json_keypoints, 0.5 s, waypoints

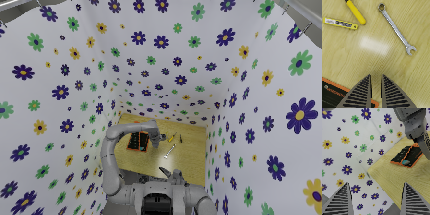R 169 31 184, 40 87 -30, 65 -50 -57, 119. L 425 48 66, 4 -1 -100, -96 -28 -4, 23. Camera -62 -25 1293, 62 2 -79, 3 -100 -1
{"right": {"points": [120.8, -72.8, 220.1, 123.7, 65.8, 224.3, 214.4, -3.5, 144.7]}, "left": {"points": [420.6, 48.4, 185.7, 404.9, 41.4, 65.0, 445.9, 53.6, 66.5]}}

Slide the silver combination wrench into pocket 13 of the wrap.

{"right": {"points": [120.7, -72.8, 220.0, 123.8, 65.8, 224.2, 214.4, -3.7, 144.6]}, "left": {"points": [420.2, -78.6, 177.7, 419.9, -105.5, 58.7, 449.7, -73.0, 59.5]}}
